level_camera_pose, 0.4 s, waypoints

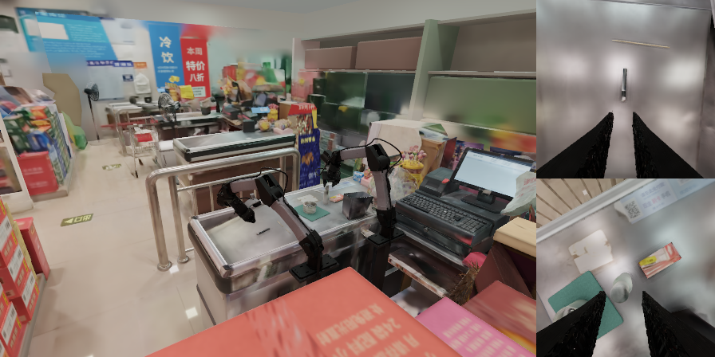R 373 687 1592, -6 91 42, 100 4 4, 50. L -85 762 1299, 50 81 30, 54 -2 -84, 28. Camera 836, 0 37 93, 100 0 0
R593672648494591542600504504050 L479690575550581530554498416028

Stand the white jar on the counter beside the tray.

R596666647494590543600505503051 L479690575551581530553498415029
